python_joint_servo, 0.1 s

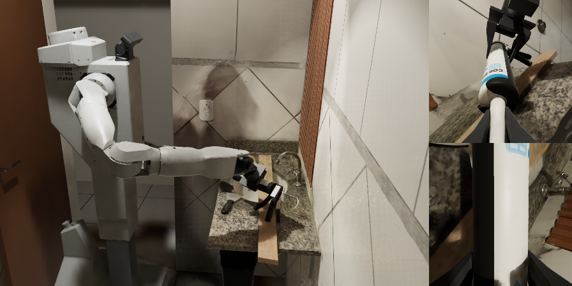R joints -59 -53 69 79 11 34 42, 706 -219 145, 28 66 -70, 48 54 69, 49. L joints 2 9 -25 -97 -12 -10 20, 581 -77 127, 66 -74 11, -65 -64 -42, 14. Torso joints -201. Camera 717 -1759 881, -12 93 -34, 99 12 0
right.servo_j([-1.038, -0.924, 1.212, 1.372, 0.186, 0.602, 0.735])
right.gripper.move(0.049)
left.servo_j([0.038, 0.162, -0.437, -1.695, -0.205, -0.175, 0.348])
left.gripper.move(0.014)
torso.move(-0.201)

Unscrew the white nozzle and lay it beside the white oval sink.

right.servo_j([-1.040, -0.923, 1.211, 1.374, 0.180, 0.602, 0.737])
right.gripper.move(0.007)
left.servo_j([0.005, 0.094, -0.379, -1.700, 0.047, -0.041, 0.446])
left.gripper.move(0.000)
